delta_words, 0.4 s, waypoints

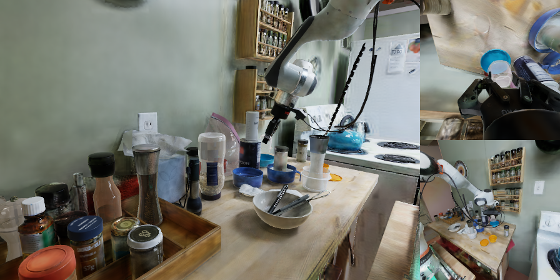R 250 197 1005, -34 93 15, -41 -1 -91, 54. Camera 317, 0 19 98, 100 -1 0

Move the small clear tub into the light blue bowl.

R left 5 down 15 away 8 tipright 1 close 40
